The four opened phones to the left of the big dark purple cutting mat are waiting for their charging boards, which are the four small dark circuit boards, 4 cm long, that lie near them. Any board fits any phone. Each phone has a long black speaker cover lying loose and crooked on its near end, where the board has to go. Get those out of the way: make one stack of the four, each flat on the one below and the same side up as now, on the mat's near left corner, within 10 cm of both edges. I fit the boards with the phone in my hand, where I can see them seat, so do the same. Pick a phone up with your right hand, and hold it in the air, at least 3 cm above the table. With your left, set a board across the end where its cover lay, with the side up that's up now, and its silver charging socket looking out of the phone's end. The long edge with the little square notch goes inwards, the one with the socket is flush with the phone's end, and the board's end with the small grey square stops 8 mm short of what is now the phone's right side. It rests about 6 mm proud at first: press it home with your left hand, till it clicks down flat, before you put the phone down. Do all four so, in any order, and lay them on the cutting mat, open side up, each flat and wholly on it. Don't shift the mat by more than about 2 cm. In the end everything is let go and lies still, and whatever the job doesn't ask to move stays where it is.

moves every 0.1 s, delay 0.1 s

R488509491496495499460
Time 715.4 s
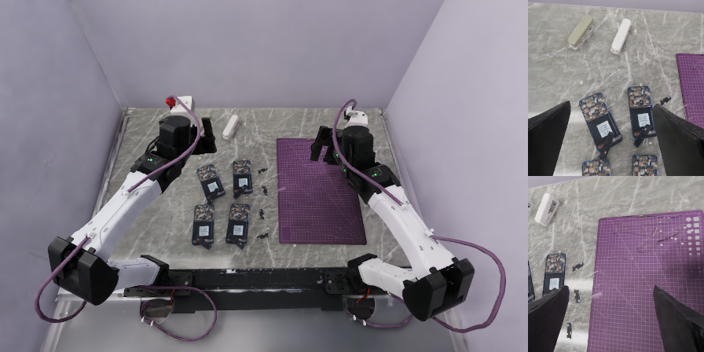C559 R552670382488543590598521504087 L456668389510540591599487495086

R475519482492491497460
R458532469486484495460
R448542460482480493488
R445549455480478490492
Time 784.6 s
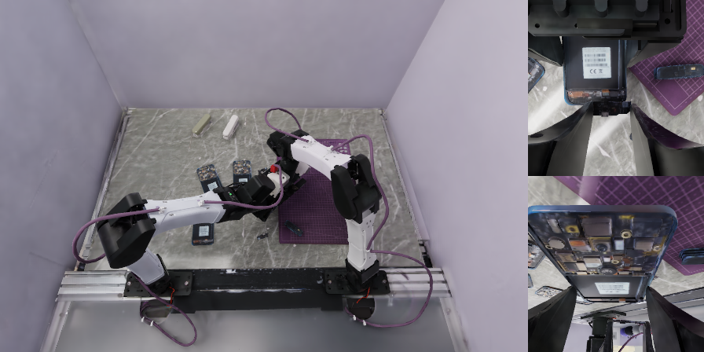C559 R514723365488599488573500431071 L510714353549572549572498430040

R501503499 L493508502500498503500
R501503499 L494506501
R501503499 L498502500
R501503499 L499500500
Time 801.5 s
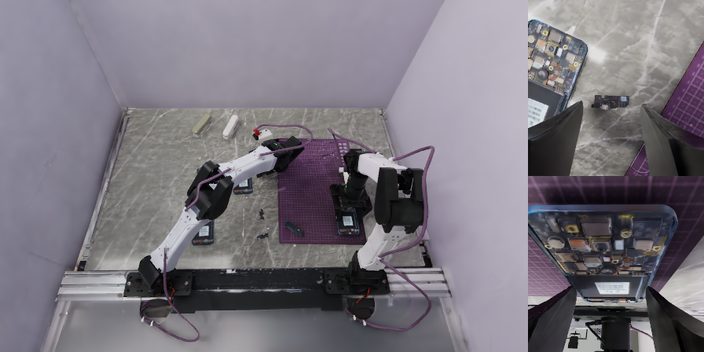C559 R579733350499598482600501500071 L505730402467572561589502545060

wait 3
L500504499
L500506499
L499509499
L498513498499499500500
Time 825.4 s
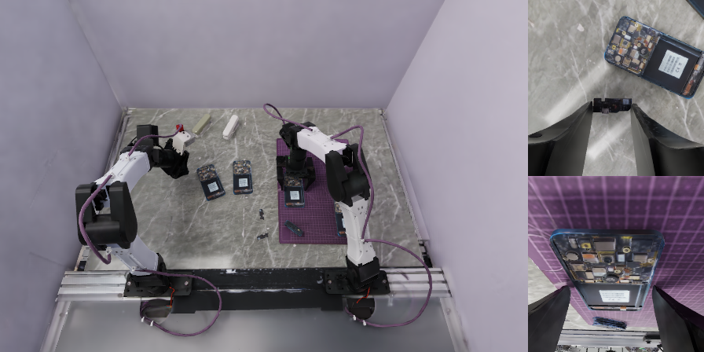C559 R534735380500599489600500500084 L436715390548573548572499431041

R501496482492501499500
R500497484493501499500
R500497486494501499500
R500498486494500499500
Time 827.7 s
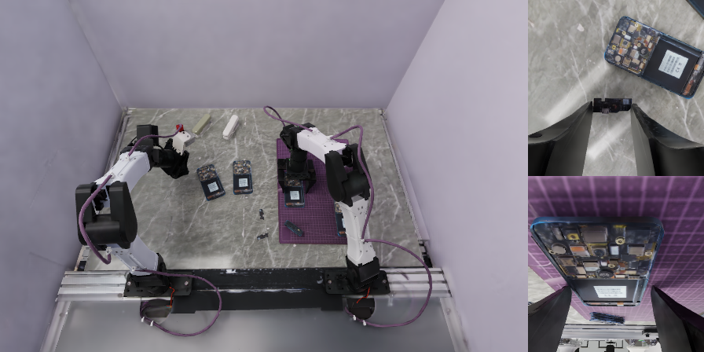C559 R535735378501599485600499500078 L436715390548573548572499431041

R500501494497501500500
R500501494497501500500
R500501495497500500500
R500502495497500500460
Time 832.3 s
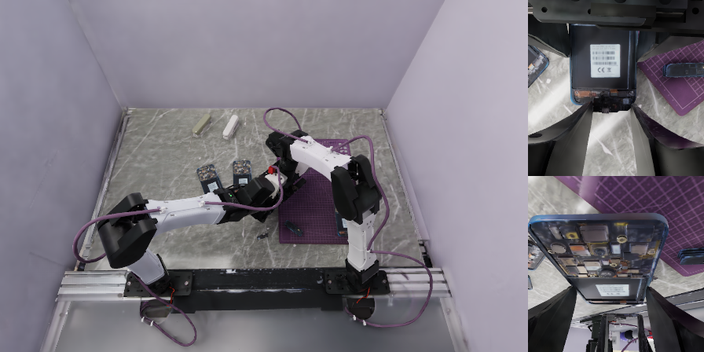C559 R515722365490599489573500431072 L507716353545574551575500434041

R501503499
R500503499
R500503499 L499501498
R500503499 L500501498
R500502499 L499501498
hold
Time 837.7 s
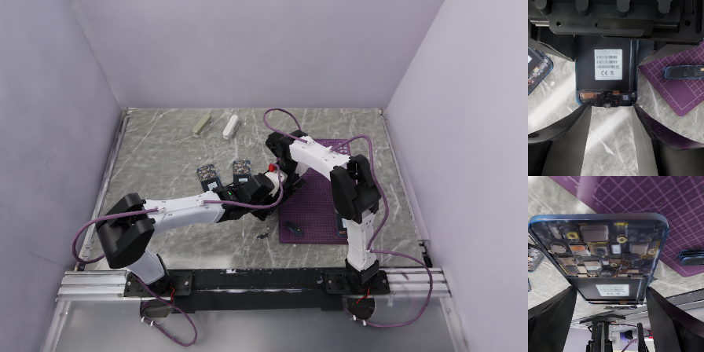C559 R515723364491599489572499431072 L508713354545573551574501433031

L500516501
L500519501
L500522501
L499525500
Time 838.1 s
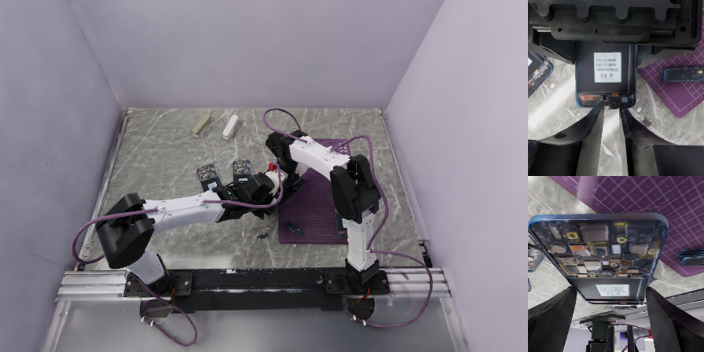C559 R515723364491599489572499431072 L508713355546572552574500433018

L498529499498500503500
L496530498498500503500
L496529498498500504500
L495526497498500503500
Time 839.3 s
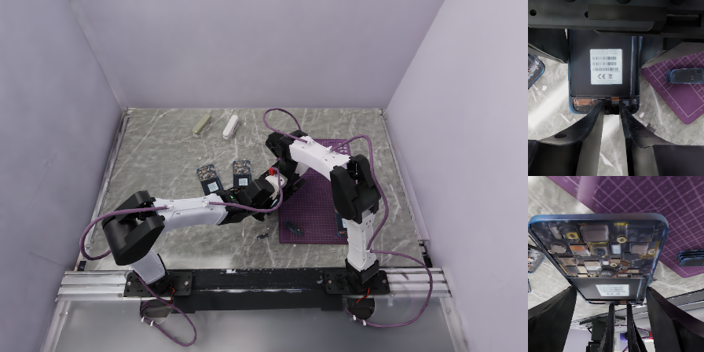C559 R515723365491599489572499431072 L508720355546573551574500433018

L499502499
L498502499
L499502499
L499502499
L499502499
L498502499
L498502499
L498502499
L498502499
L498501499
L498501499
L498502499
L499501499
L498501499
L499501499
L499501499
L498494498
L497487497
L495484494
L493481492
R503499502500499501490 L484480483
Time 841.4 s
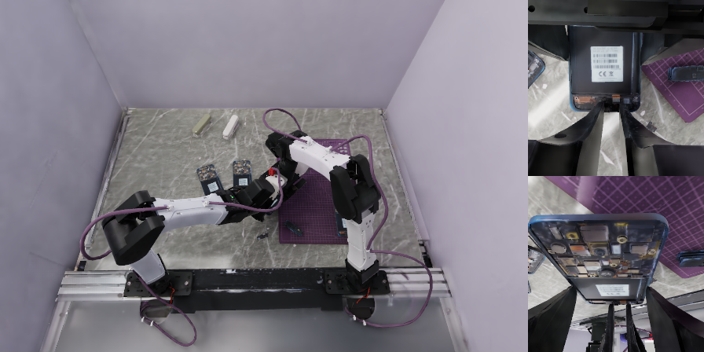C559 R515723365492599489572498431072 L507720354544574550574501433018

R506499503500498501490 L478479475501499497500
R523500512500491500490 L481479478504490494520
R541500520500485500490 L487480485507480491520
R562501531499477500490 L504486505511464490515
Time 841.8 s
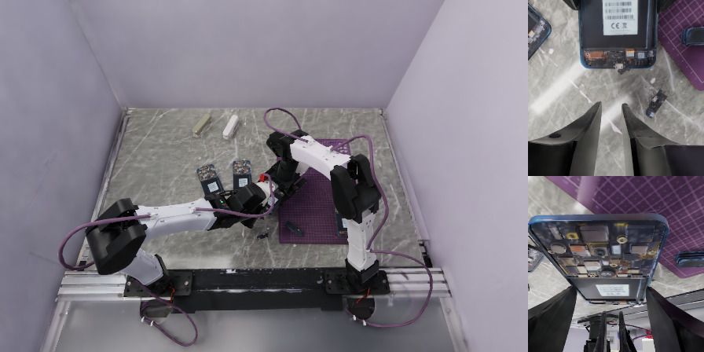C559 R517723366491599488574499433072 L498719347540577549575503434030

R576503536499471500490 L513493521513450489500
R583505536498466499490 L518497533516442489500
R585505533498462498490 L524495540518439489500
R585504531498460498490 L521493535519449488500
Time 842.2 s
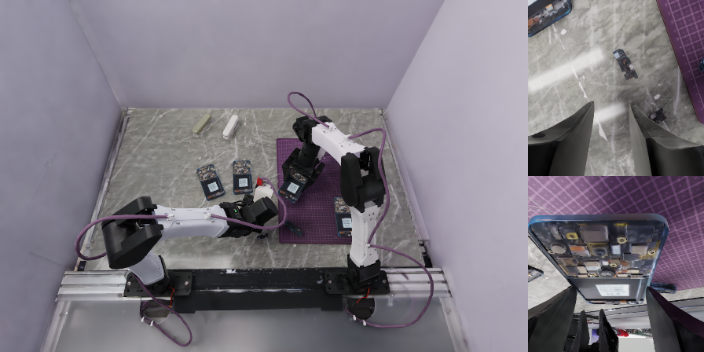C559 R537723379490599487585502448072 L500724349516574565594509467038

R586503530498458497490 L515494528518459488500
R579506524497461497490 L506498517515474490500
R572509519496465497490 L505500511512484492500
R550516508496473496490 L509495509510491492500
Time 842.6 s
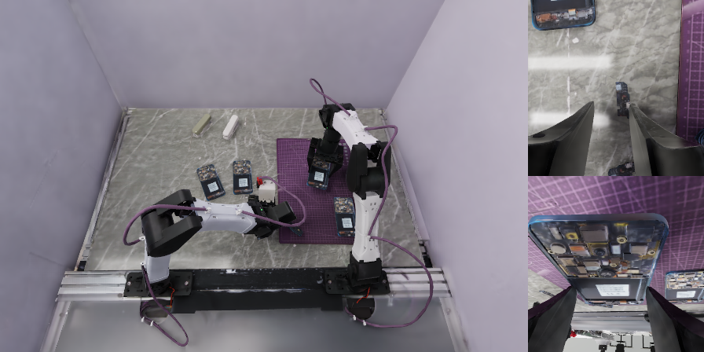C559 R560724392493599486597504476072 L502730355493567574600509502038

R532522500496480497490 L511493507509494492500
R517523495496487497490 L512490507508496492500
R510524495497491497490 L512489506508496492500
R508523496497494497490 L512488506508497493500
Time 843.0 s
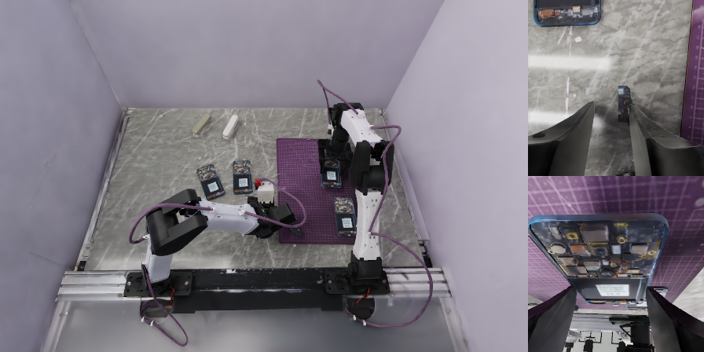C559 R569727394496599484600503492072 L501732356490565575599508506038

R507521496498496497490 L511488505507497493500
R507516496498497497490 L511488505507498494500
R506512496499497497490 L511488505507498493500
R506509496499497497490 L510489505506498494500
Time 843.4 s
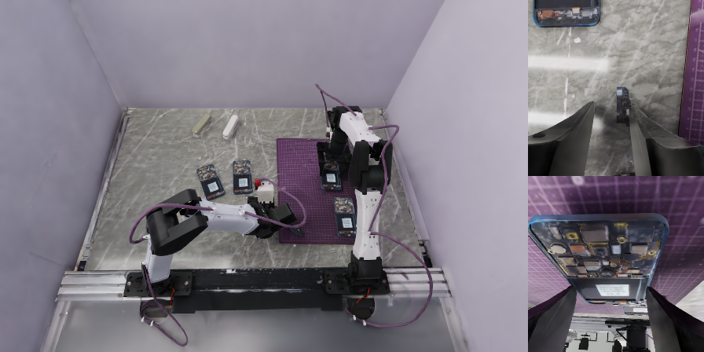C559 R570731394496598483600503494072 L502731356490564576600507507038

R506509496498497497490 L508490504505498495500
R506508496498498497490 L505492503503499497500
R505506497499498497490 L504494502
R504506497499499498490 L503495501
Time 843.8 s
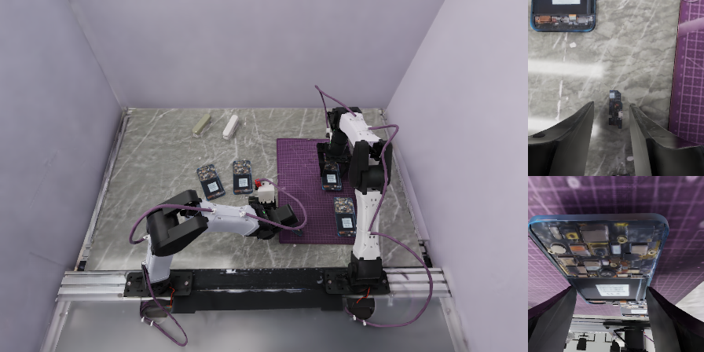C559 R570732393497598483600502495072 L504730357491561579600503509038

R502504498 L503496501
L503496501
L503496501
L502497500
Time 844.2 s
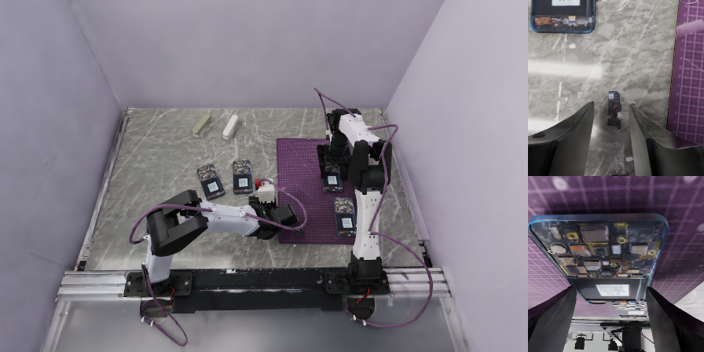C559 R571733393499598482600501496072 L504729357491561579600502509038

L501498500
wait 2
L500501499
L500503499
L500507498500499500500
L501510498
L500512497
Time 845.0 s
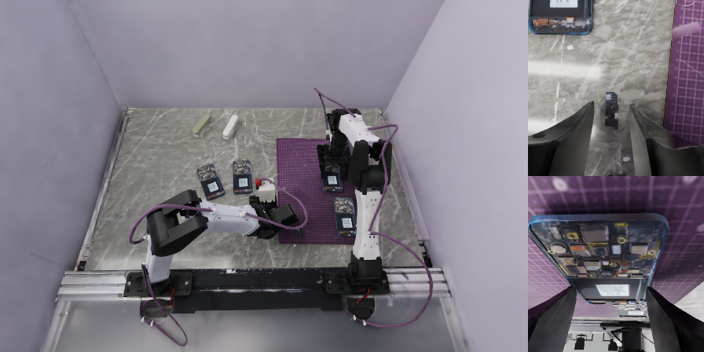C559 R571733393499598482600501496072 L505729357492561579600501509038

L500513498
L498515499
L497517499
L496517498
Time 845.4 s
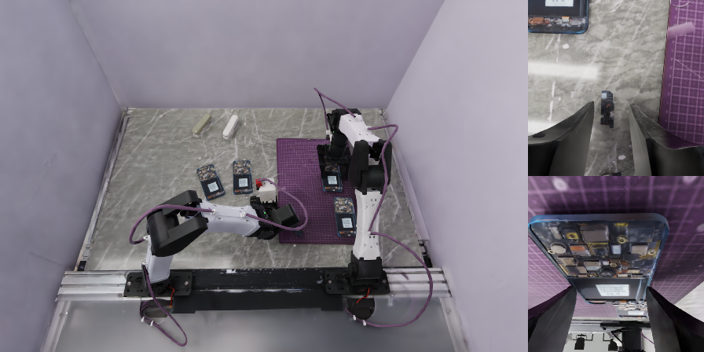C559 R571733393499598482600501496072 L506729357493560580600499509038

L495518498499499503500
L494517497499499503500
L494516497499499503500
L493517497498499504500
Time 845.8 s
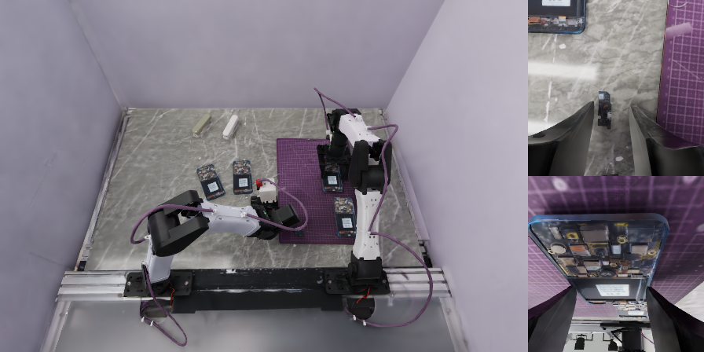C559 R571733393499598482600501496072 L506729357494560580600498509038

L493517497498499504500
L493515497498499504500
L494510498
L495505498
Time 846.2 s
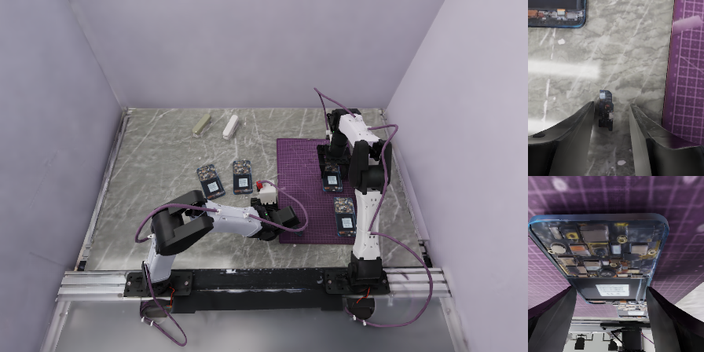C559 R571733393499598482600501496072 L506732357492561579600500510038

L496502499
L497501499
L498501499
L498501499
L498501499
L498501499
L498501499
L498501499
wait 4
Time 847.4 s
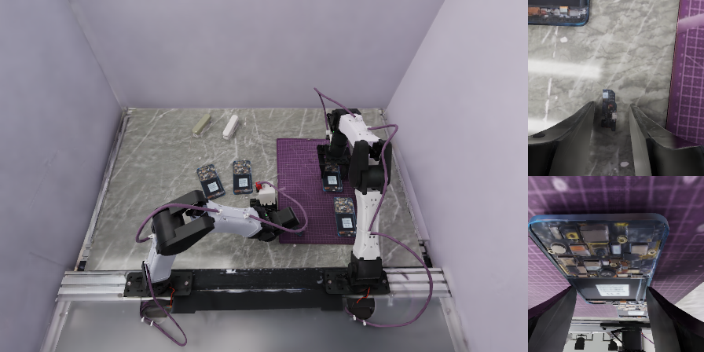C559 R571733393499598482600501496072 L505733357491560579599501510038

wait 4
R500502500 L499501499500500500475
R500504500 L499501499500500500475
R500506501 L499501499499500500468
R500508500 L500500499499501500485
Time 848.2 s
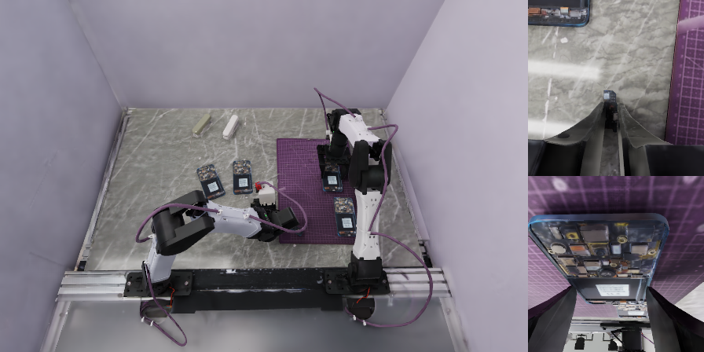C559 R571733393499598482600501496072 L505733357491560580599500511014

R500508501 L500500499499501500487
R500508501 L500499499499501501487
R500507500 L500489499499501501487
R500506500 L500478499
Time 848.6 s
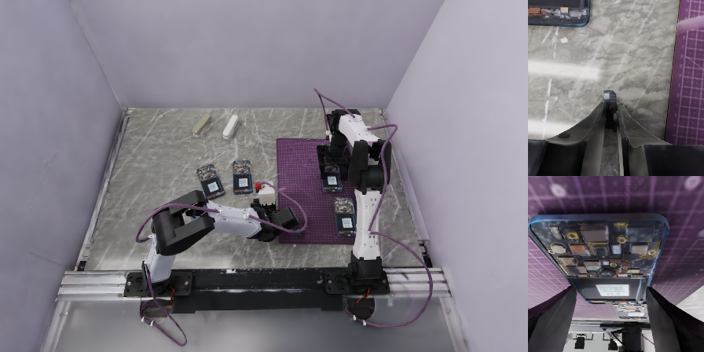C559 R571734393499598482600501496072 L505733357491560580599500511014

R500506500 L500462499
R500505499 L504447501
R500505499499499499514 L511444505502501495490
R500505499499499499514 L515447507504501493490
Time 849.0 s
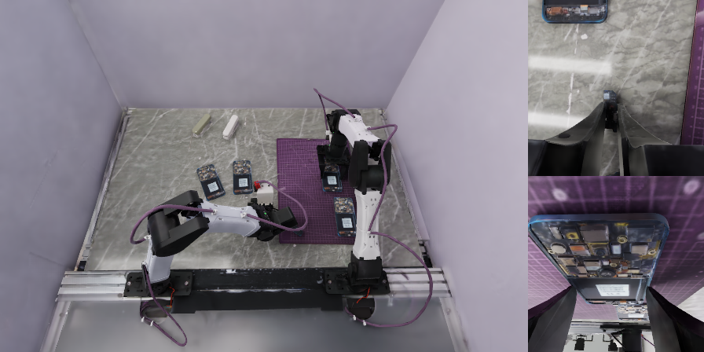C559 R571734393499598483600501496072 L501729355487563577599508510014

R500502498499500500513 L511461503503510493490
R500499498 L508472498503520495490
R500485499 L507476492503537494490
R500472499 L510474489503550492490
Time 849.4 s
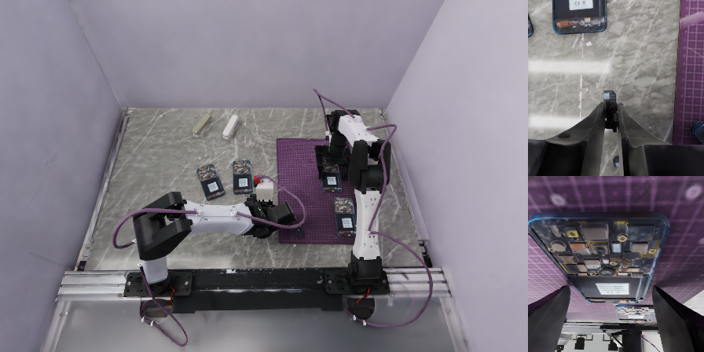C559 R571735393499598482600501496084 L499723353495564576600509500014

R500464499 L517471488503560489490
R500458501 L524466490504565486490
R492467499502499500500 L526465490505569486490
R483475496502499500500 L526466486505572486490
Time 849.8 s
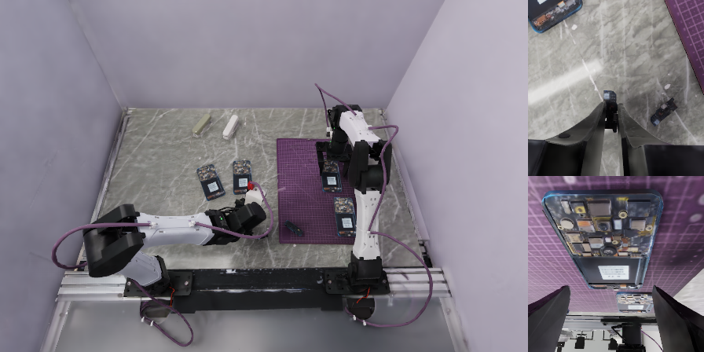C559 R571729394499598482600501496084 L494722345532570564587505451014

R460481494506498499500 L525466481506574487490
R438481494511498499500 L522467477506575487490
R420481494516498500500 L519471474506572487490
R411478499520498501500 L513476472505568489490
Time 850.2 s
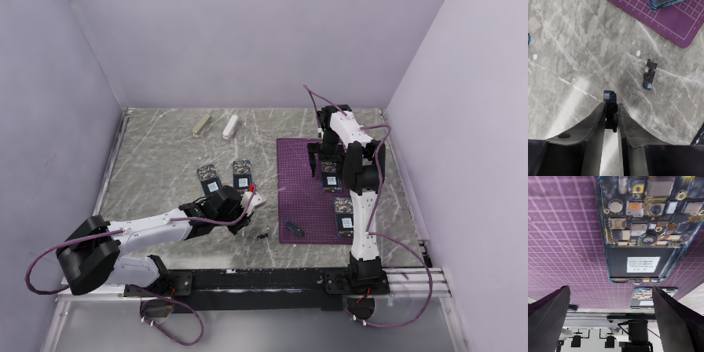C559 R560729391501598482600499500084 L494719341566569530543498410014

R410478505523500502500 L515477479505553488490
R412479507523502502500 L517479488505539488490
R415482507523503502500 L516482495505525489490
R415481508523504502500 L515482501505515490490
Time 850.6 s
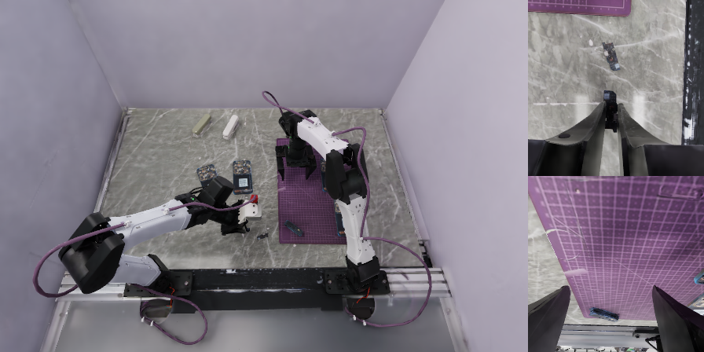C559 R532727387502600496600499508084 L493719333573568495498494400014

R413479512524503503500 L516479508505508490490
R411481514524503504500 L517477512505505490490
R418491512521504503500 L516478513505503491490
R428501509517504501500 L516478513505503491490
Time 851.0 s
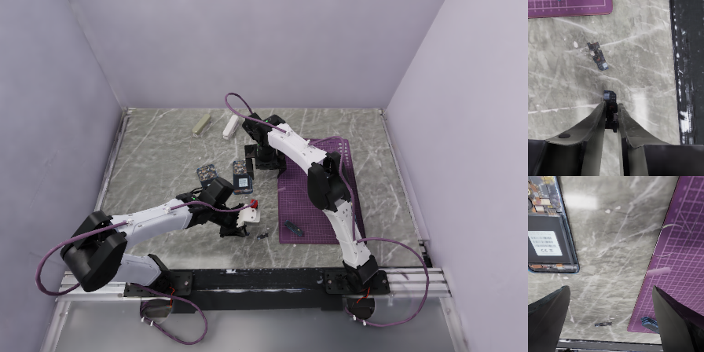C559 R504723386498599515599500511084 L493720331574567489490494401014

R450509511513505500500 L514480512504502492490
R470512513510505499500 L510487509503501494490
R490512512507505499500 L506494505502500496490
R498509515506505499500 L503498503
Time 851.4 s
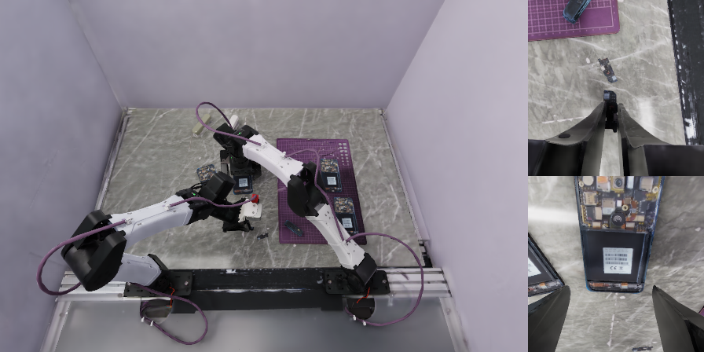C559 R486728386498597524599500512084 L496715334578562489488498401014

R499503515506504500500 L502499502
R498503514506503501500
R499501513505503501500
R499498512505503501500 L499502499
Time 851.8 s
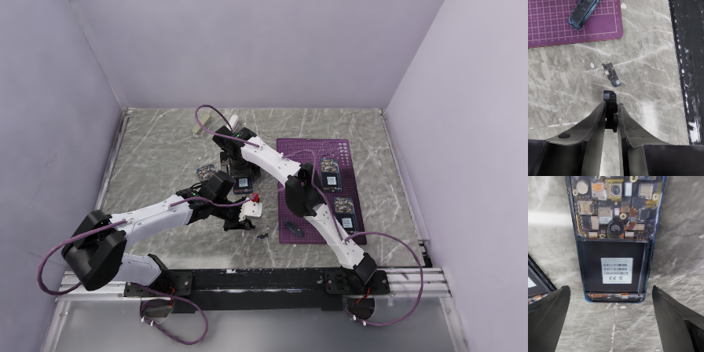C559 R485731387499597525599498510084 L497714335579561490487500401014

R500498511505502501500 L499502499
R500498511504502500500 L498502499
R500498511504502500500 L498502499
R501497509504502500500 L498502499
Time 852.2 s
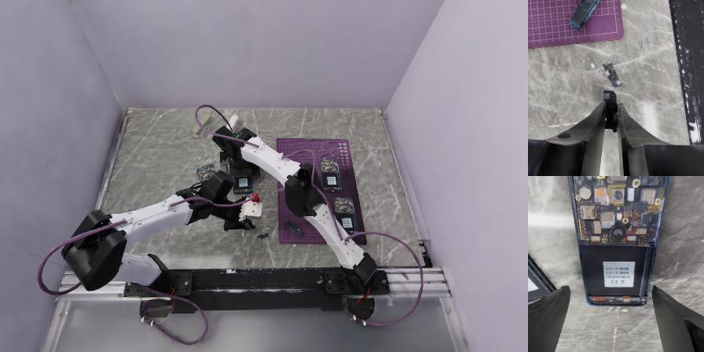C559 R485732387499597526600499510084 L497714335579560490487500401014

R501496508503502501500 L499502499
R500494506503501501500 L498502499
R500495503 L498502499
R499495501 L499502499
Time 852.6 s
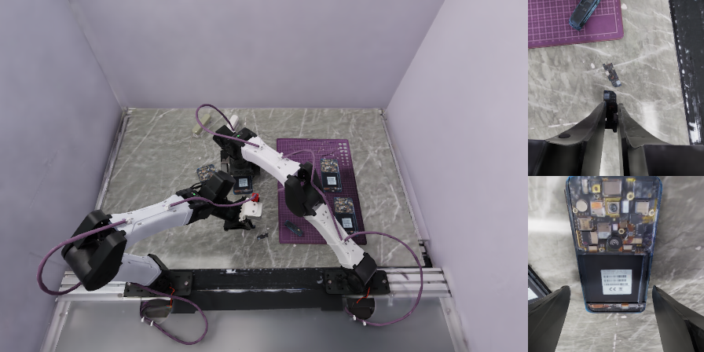C559 R486732389500596528600498508084 L497714335579560490487500401014

R498495499 L499502499
R499495499 L499502499
R499495499 L499502499
R499496499 L499502499
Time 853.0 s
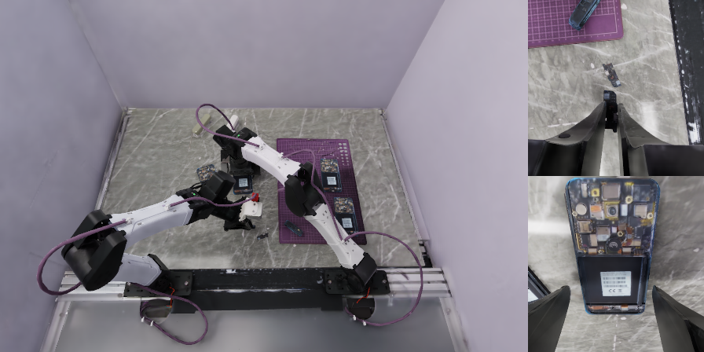C559 R486732390500596529600498508084 L497714335579561490488499401014

R499496499 L499502499
R499496499 L499502499
R499496499 L499502499
R499496499 L499502499
R499496499
R499496499
R499496499
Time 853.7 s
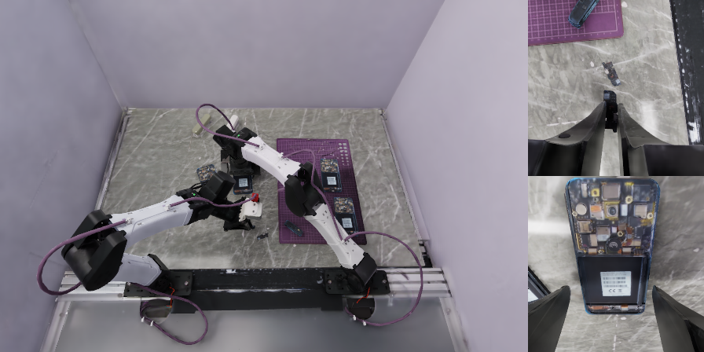C559 R486732390500596529600498508084 L497715335579561490488499401014

R499496499
R499497499
R500497499
R500497500
hold
R500502499
R500503499
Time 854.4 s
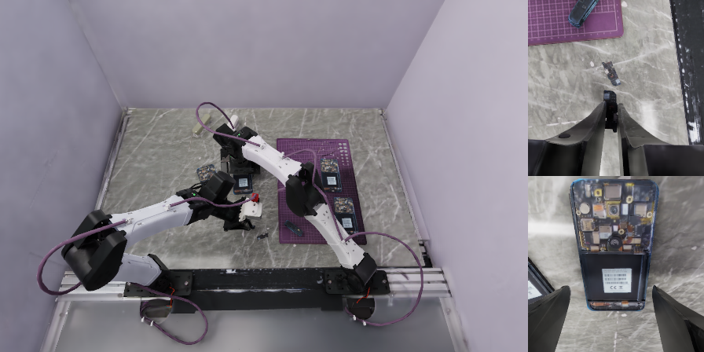C559 R485730390499596530600499508084 L497715335579561490488499401014

R500503499
R501505499
R502507500
R502510500
R502511500
R500509501
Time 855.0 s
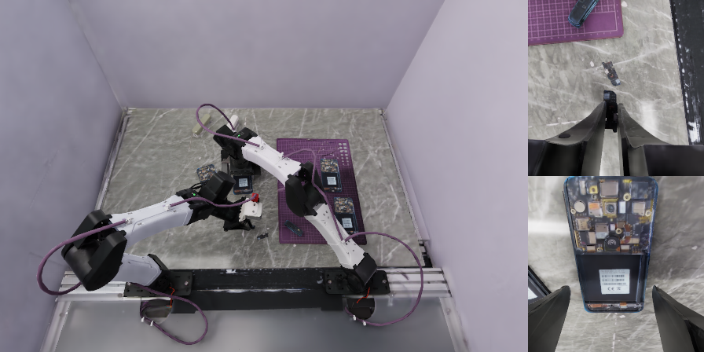C559 R486732389500596528600498508084 L497715335579561490488499401014

R499506503
R498503504
R497501504502501503500
R498501504
